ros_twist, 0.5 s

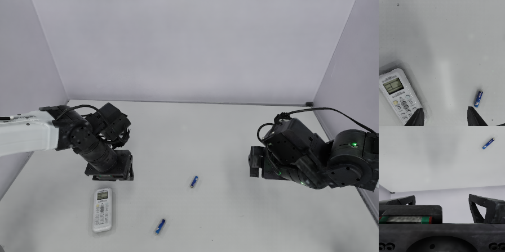R 242 -199 214, 73 8 -68, -3 100 9, 95. L 250 179 126, 23 -21 -95, -13 -97 19, 44. Camera -165 1 671, 76 0 -66, 1 -100 2

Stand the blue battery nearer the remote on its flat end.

right_twist: {linear: {x: 0.000, y: 0.000, z: 0.000}, angular: {x: 0.00, y: 0.00, z: 0.00}}
right_gripper: {position: 0.095}
left_twist: {linear: {x: -0.072, y: -0.089, z: -0.055}, angular: {x: 0.23, y: 0.27, z: -0.28}}
left_gripper: {position: 0.044}
